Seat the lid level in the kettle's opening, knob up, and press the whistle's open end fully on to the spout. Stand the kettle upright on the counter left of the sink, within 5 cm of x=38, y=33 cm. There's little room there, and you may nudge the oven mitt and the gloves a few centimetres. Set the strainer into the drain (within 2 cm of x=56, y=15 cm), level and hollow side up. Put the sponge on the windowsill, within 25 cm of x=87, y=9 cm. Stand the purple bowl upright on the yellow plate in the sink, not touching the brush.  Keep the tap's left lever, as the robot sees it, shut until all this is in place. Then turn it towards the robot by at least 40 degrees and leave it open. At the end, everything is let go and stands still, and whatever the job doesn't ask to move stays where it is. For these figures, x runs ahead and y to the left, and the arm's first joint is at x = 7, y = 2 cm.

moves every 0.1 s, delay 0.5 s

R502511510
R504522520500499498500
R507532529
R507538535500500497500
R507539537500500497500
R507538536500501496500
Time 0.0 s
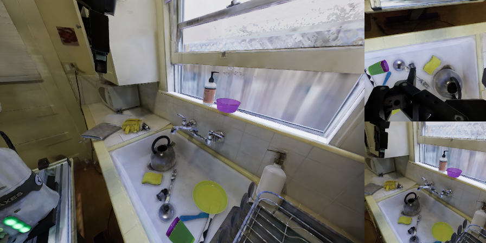C528 R446509331473596502448484584088e357452280

R507537536501501496500
R507537536501501496500
R507537535501501497500
R507537535501501497477
R507537536501501497477
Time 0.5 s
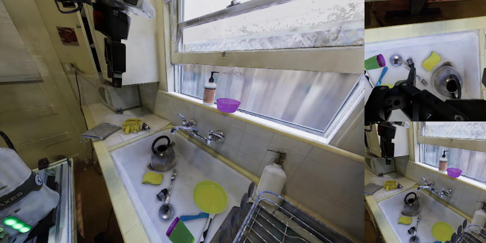C528 R449522342476597500445486582088e360450282

R507537536500501497480
R507537536500500497477
R507537536500500497486
R508537536501501497487
R508537536501501497500
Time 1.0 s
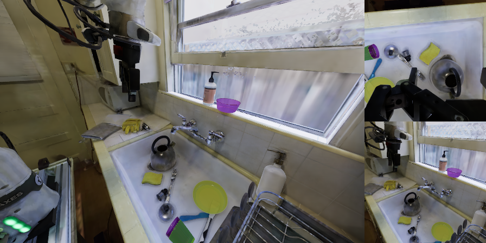C528 R451535354481598500444489582075e366448287

R508537536501501497500
R508537536501501497500
R508538537501501497500
R508538537500501497500
R508538537500500497500
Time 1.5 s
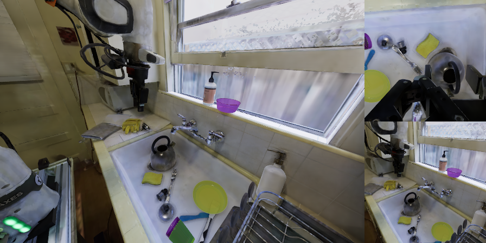C528 R454549366485599500442491581052e374447295

R509537538500500497500
R511536539500500497500
R512535539500501497500
R513535539500500497500
R514536539500500496500
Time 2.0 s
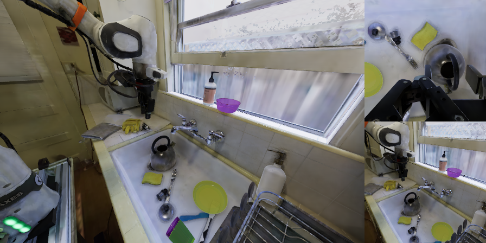C528 R456563378489599499441494580052e383447304

R514536539500500496500
R514537538499500496500
R514537538499500496500
R514535537499500496500
R513526530500500497500
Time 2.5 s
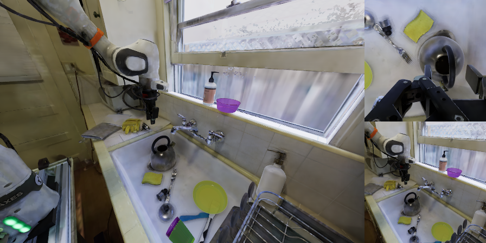C528 R458576390492600500440495580052e392449316

R512522526500500497500
R512518523500500497500
R511516521500500497500
R509514519
R508512517
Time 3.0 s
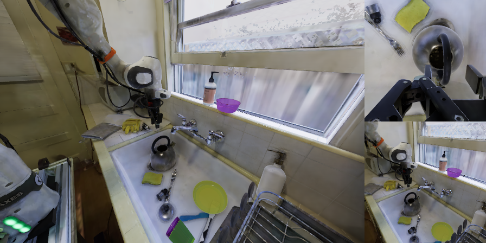C528 R460588400495600499439497579052e401454326

R507510515
R507508513500500497500
R507507512
R506507512
R506507511
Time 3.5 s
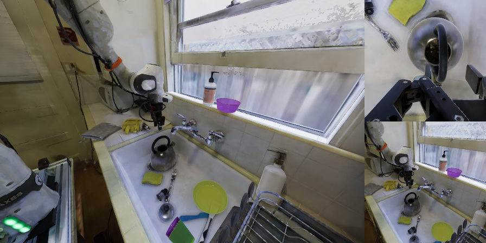C528 R462596407497600499439498579052e406458333

R506505509
R506503507
R506501506
R506500505
R505499504
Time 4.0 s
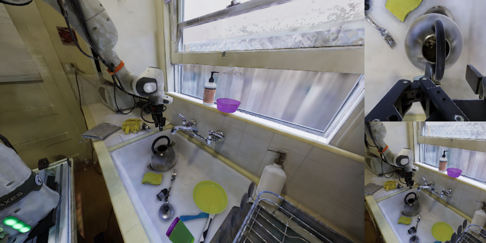C528 R463599410498600499439499579052e407460336

R503500502
hold
hold
hold
hold
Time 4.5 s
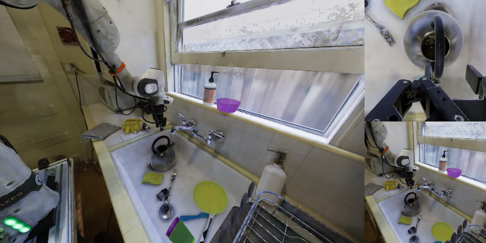C528 R464599412499600499439500579052e408461337

hold
R500514500
R500527500500499500500
R499530500
R499533500
R500529500
R501524501
R502517501500499500500
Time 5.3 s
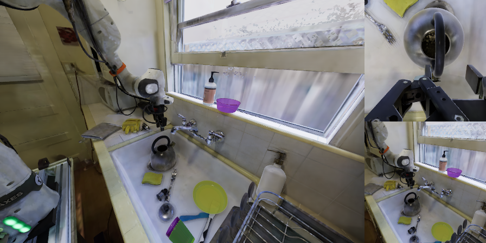C528 R465601412499600500439500579052e409463339

R502514501
R502512501
R502511500
R502510500
R502510500
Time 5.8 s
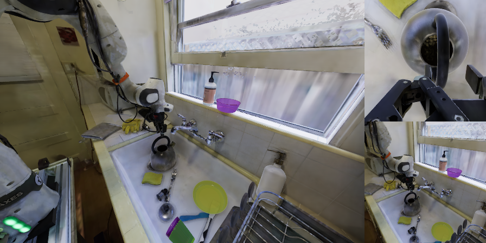C528 R464612412499600499438500579052e413467343

R502510500
R502508500
R502506500
R502503499
R502501499
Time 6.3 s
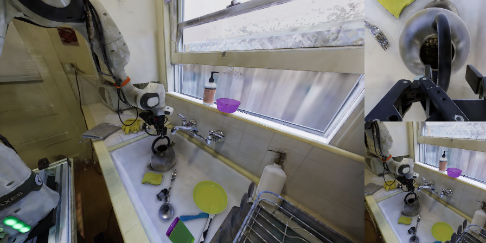C528 R464616412499600499438500578052e415470345

R502500499
R502499499499499499460
R502499499499499499460
R501500499499500500460
R500500499500500500461
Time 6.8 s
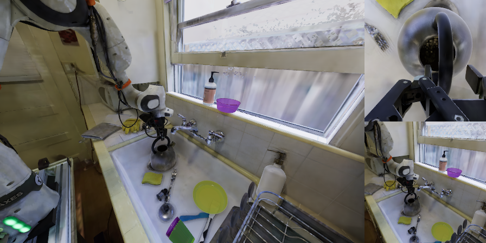C528 R464619412499600500438500578052e415471346

R500500499500500500470
R499500500500500500479
R499500500500500500482
R498500500500500500481
R498500500500500500481
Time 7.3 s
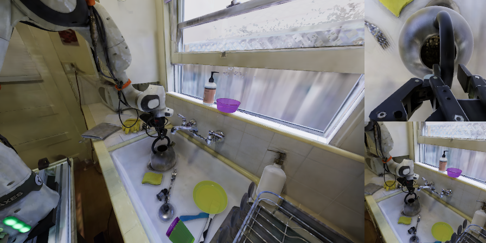C528 R465618412500600499437500578021e415471346

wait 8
R497486499
R496472498
R488453492497498499490
R481434484496497498490
R474418477494495497490
R477429477496497497490
R474427472495496497490
R472427469495496496490
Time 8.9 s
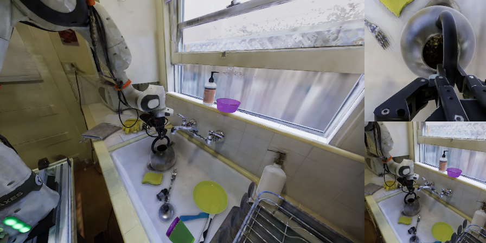C528 R464617413500600499437501577019e413469345

R469423466494495496490
R476437472496496496490
R473434474497495496490
R470432474497494496490
R460429477497493497490
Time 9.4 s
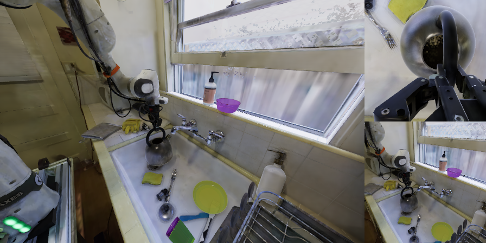C528 R456598409502600492432507573019e403459336

R451427480498492498490
R461443483499493498490
R460457487500494499490
R460470491501495501490
R455476495502495503490
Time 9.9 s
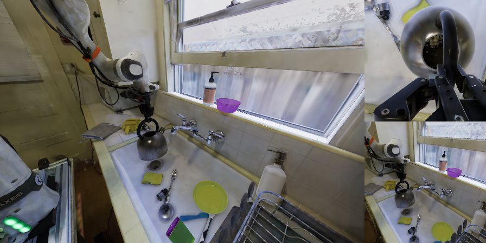C528 R446578404506599487427513567019e392451323

R464481496502497503490
R462483499503496503490
R461485501503496503490
R455487504504496504490
R464487502503497504490
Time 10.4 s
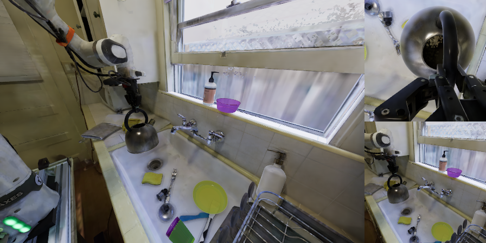C528 R431566403508599487422514561019e383447312

R463488504504497504490
R462489506505497504490
R457490509505496504490
R465489507505497503490
R465490509506496503490
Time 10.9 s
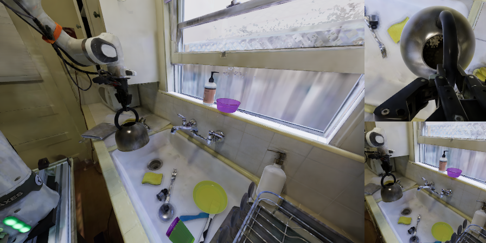C528 R417566406504599489418510556019e381447310

R467491509506497503490
R467491510506497503490
R470491508506498502490
R479496506505499502490
R488501504504500501490
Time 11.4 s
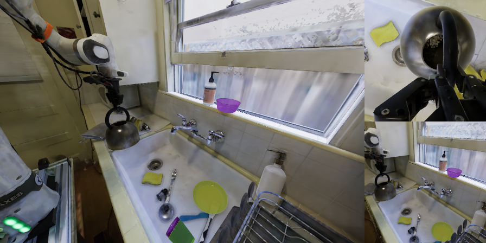C528 R403566409500600491415505552019e379447310

R494504502504500501490
R497505502503501501490
R497504503503501501490
R497503504503501501490
R497502504503501501490
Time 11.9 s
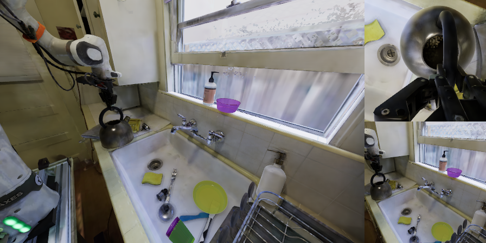C528 R393568412498600494413501549019e378447310

R498501504
R498502502
R497502501
R497502500
R497501500
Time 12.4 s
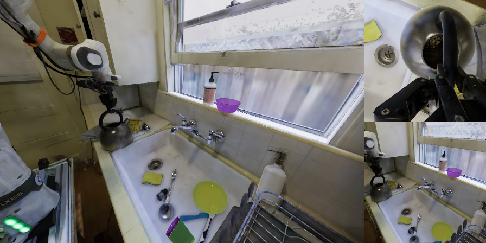C528 R393572412498600494413501549019e378447312

R497501499
R497501499
R497501499
R498501498
R499501498
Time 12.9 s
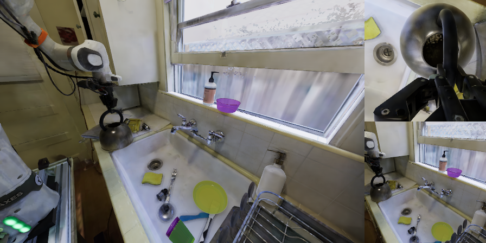C528 R393572413498600496413500549019e379447312

R500501497
R500501497
R500501497
R500501497
R500501497
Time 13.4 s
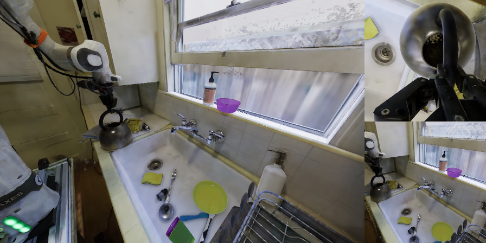C528 R393572413497600497413499550019e378447312

R500501497499499500529
R500501498499499500529
R500501498499499500529
R501498500500499500521
R503496503501500500512
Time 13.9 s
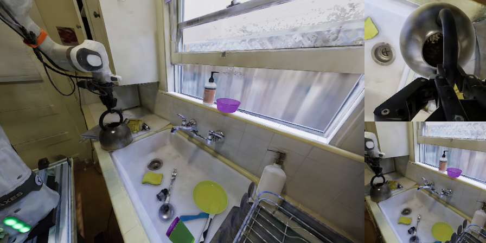C528 R393572413497600497413499550019e378447312

R503496503
R503496503
R502496503
R502496502
R501497502
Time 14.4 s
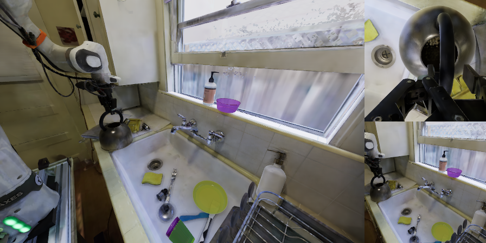C528 R392573412497600496413499550046e378447312

R501498501
hold
hold
hold
hold
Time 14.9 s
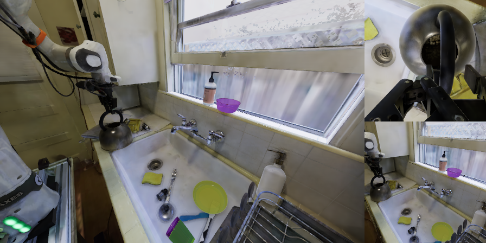C528 R392572412497600497413499550048e378447311

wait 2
R501481498499499500500
R502462497
R513462486496496500500
R524470476494493500500
R533483467492491500500
R527494473493493500500
R529504473492492499500
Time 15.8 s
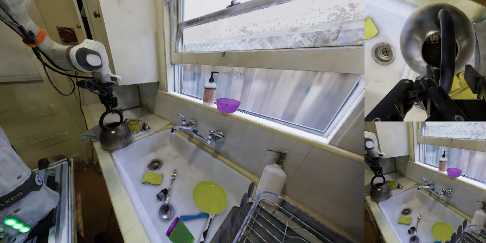C528 R393570413497600497413499549048e378447310

R530512472491491498500
R535517468490490497500
R530517473492492498500
R530523473492491498500
R530528473491491498500
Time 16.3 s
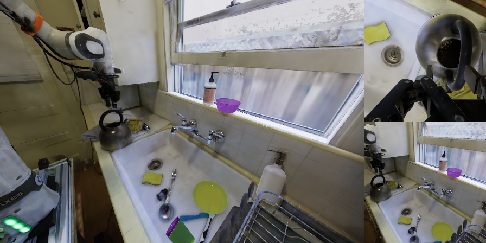C528 R401562405495599491409499542048e377446305

R532532471490490497500
R526528476491492498500
R526531477492492498500
R527534478492491498500
R530538476492490497500
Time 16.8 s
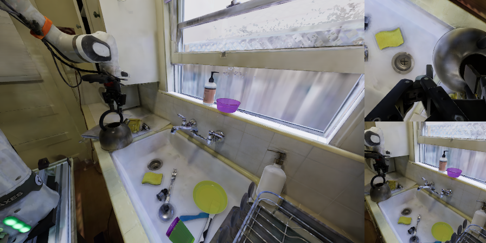C528 R410566397497598483406503533048e378446305

R525534482493492497500
R525536482493492498500
R526537482493491498500
R529540480493490498500
R525535484495492498500
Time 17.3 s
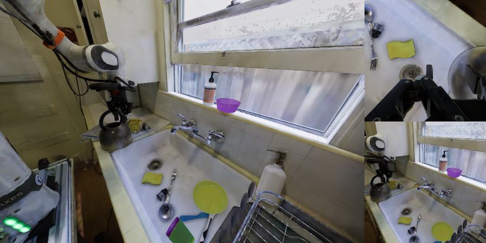C528 R420576387499596471403506522048e382447311

R525536483494492498500
R525537482494491498500
R528540480493490498500
R523534484494492498500
R524536483494492499500
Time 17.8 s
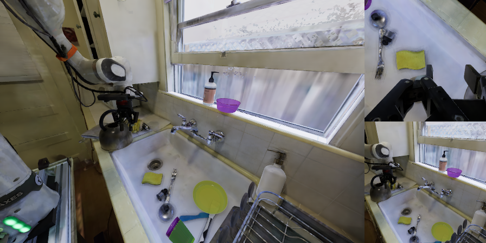C528 R428587379503593463401508512048e388449319

R526536482494491499500
R530538481493490499500
R526533486494491499500
R527534486494491499500
R529535485494491499500
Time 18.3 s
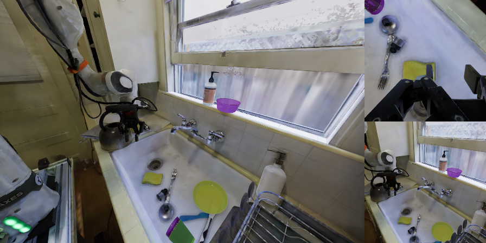C528 R435598372506589456400509503048e394452327

R531538482493490499500
R527533486494491499500
R527535485494491500500
R528536485494490500500
R531538482493490500500
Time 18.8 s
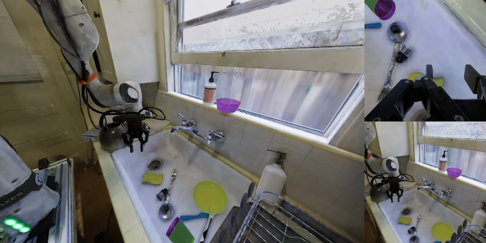C528 R443607364510586450401508494048e400456333

R526534486494491500500
R526536485494491500500
R527538485494490500500
R530540482493490500500
R525535486495491500500
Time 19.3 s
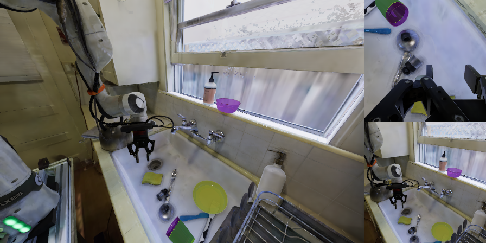C528 R452618356516580442402507483048e407463341

R525538486494491500500
R526539485494491500500
R528541484494490500500
R524538486495491500500
R522536488495492500500
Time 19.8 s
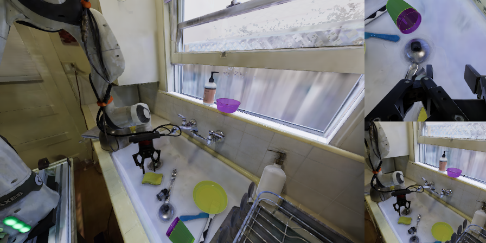C528 R461628348521575437404504473048e413472348

R519533491496493501500
R517530493497493501500
R515527494498494501500
R513524495498494500500
R511521496499495500500
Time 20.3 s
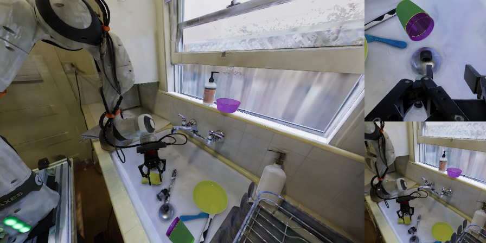C528 R468637341526569433406502466048e418481354

R509519497499495500500
R508518497500496501500
R507517498500496501500
R507517498500496501500
R506516498500496501500
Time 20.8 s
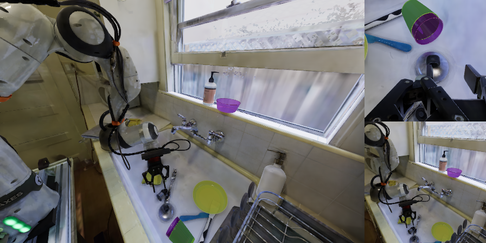C528 R473643338529566430408499462048e421489358

R504514499501496500500
R503512500501497500500
R502510501502497500500
R502509502502498500500
R501509502502498500500
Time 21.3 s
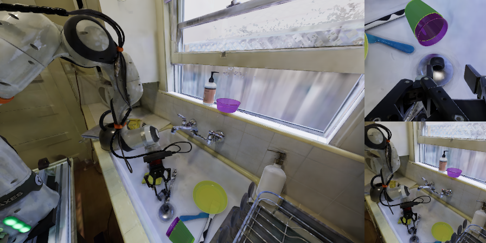C528 R476646336530564429409498459048e423493360

R501508501
R500507500
R500504500
hold
hold
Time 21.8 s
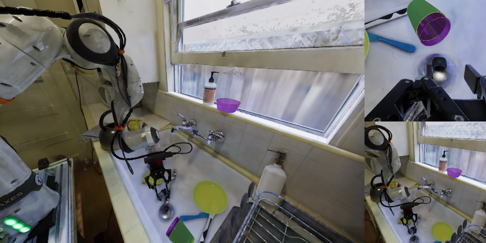C528 R476648336531564429409498458048e423494360

hold
hold
hold
hold
R503508492502500499500
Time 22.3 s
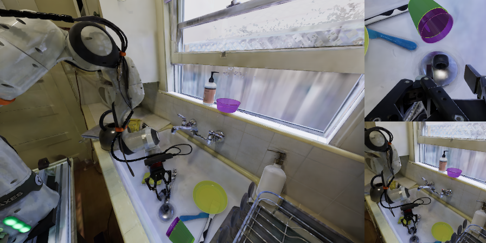C528 R477650336532564431410498457048e424496360

R506515486503500499500
R507517483503500499500
R507519480
R507517482501500499500
R508515487
R507511492
R507510494
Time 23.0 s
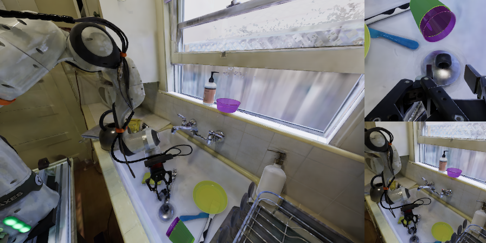C528 R478651335533566432410500457048e425496360

R507509494
R507508493
R508509492
R508509492
R507508493
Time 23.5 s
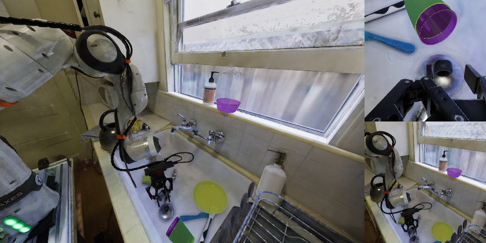C528 R479657329533566433410501457048e427501360

R506506495
R505504497
R505502498
R504501499
R504500499500500499460
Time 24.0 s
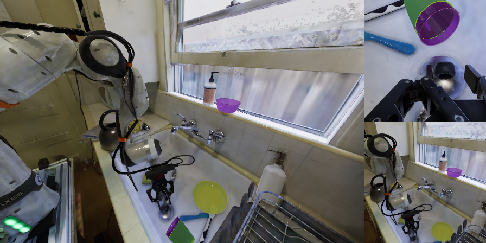C528 R480659327533566433410501457048e428503360

R502500499500500499460
R501500500500500499460
R500500500500499500465
R499500501500499500470
R499500501500499500470
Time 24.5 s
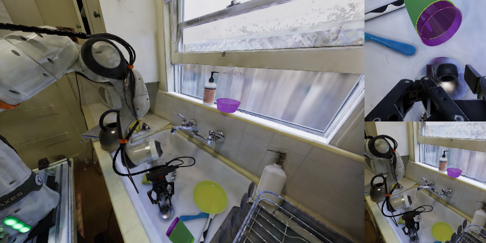C528 R481661326533566433410502457045e429505360

R499500500500500500470
hold
hold
hold
hold
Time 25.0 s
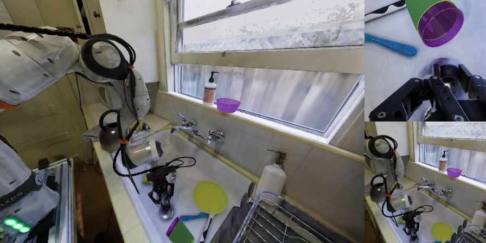C528 R482661326533566433410502457030e429505360

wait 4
R495484500501502500490
R492469499501503500490
R482455504503511499490
R473442509504518498490
R466435514504524497490
R460433516504526498490
R456435517503527499490
R455438516503527499490
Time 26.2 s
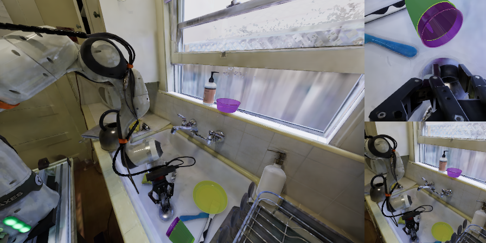C528 R481659326533567433409503458030e428503360

R454442516503528499490
R455446517503528499490
R454450519502528499490
R455453521502528499490
R456456522502528499490
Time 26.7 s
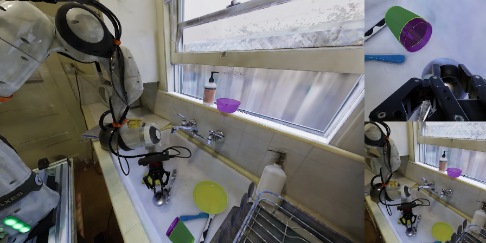C528 R470641334516570431401511489030e423486354

R457458523502528500490
R467466515501521501490
R468467516501521501490
R467466519502522501490
R472471514501518501490
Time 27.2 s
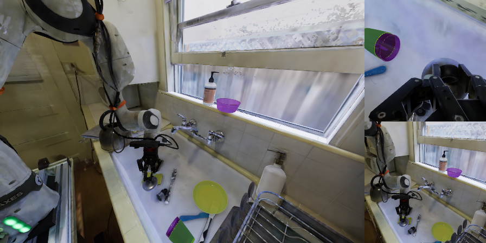C528 R458629343497573432403515520030e418475349

R472468518501519501490
R470465521502522501490
R467461525502526502490
R467458528503527502490
R469455529503527503490
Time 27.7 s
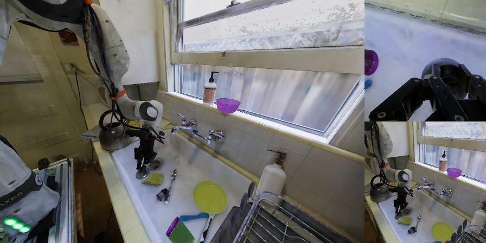C528 R447621352480576439414517549030e414469345

R471454529503527503490
R472454528502528503490
R473454528502528503490
R474454527502528504490
R473454527503527504490
